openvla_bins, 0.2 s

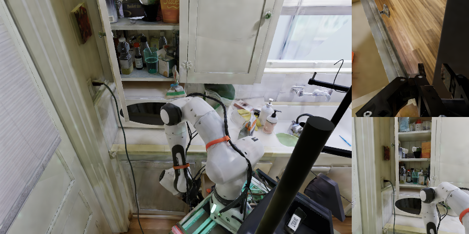R 169 551 1209, 72 66 23, -40 66 -63, 30. Camera 940, 0 -78 -62

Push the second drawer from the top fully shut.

130 118 139 136 116 120 85
